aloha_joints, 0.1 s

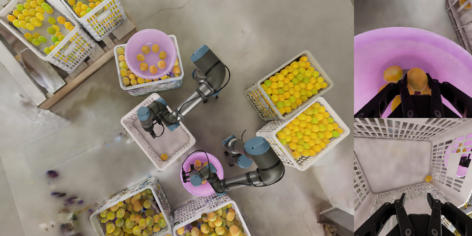R joints -71 -99 -100 -56 109 -171, 578 -152 258, 10 39 -91, -24 90 36, 65. L joints -77 -89 -134 -48 92 23, 396 261 68, 0 0 -100, -18 -98 0, 53. Camera 403 -102 1473, -4 -7 -100, -93 37 1
[-1.352, -1.559, -2.335, -0.837, 1.601, 0.396, 0.61, -1.238, -1.723, -1.740, -0.984, 1.902, -2.986, 0.74]

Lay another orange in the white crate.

[-1.352, -1.559, -2.335, -0.837, 1.601, 0.396, 0.15, -1.400, -1.619, -1.658, -1.164, 1.823, -3.150, 0.75]
